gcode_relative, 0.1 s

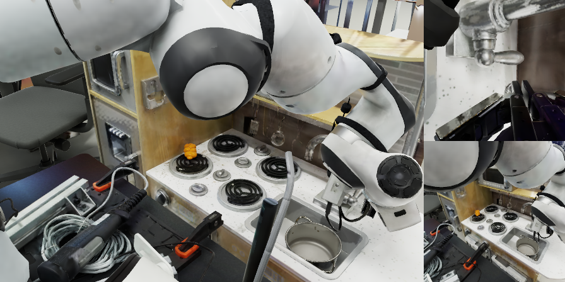R 778 -247 82, 70 31 -65, 66 7 75, 8. Camera -10 -490 650, 60 62 -51, 72 -70 0

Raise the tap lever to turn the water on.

G91 G1 X6.2 Y2.7 Z-6.0
